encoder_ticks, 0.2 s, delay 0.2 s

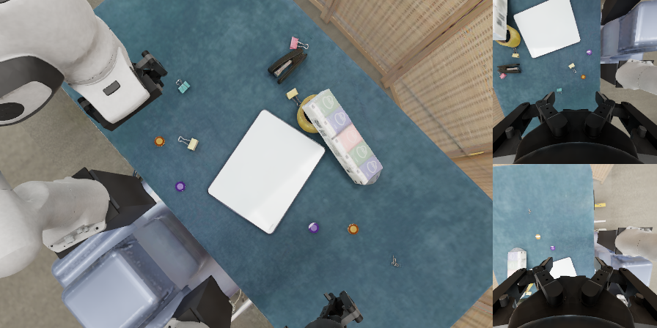R joints -1 -41 1 -153 -1 112 46, 330 -254 305, 0 -3 -100, -100 1 0, 85. L joints -1 -42 0 -153 0 112 45, 328 248 304, 0 1 -100, -100 1 0, 85. Camera 376 -20 841, 7 8 -99, 78 -62 0
2040,1578,2058,304,2036,3325,2570,85,2042,1575,2050,303,2053,3321,2558,85

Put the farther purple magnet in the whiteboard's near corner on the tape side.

2045,1680,2060,323,2039,3409,2568,85,2042,1575,2050,303,2053,3321,2558,85
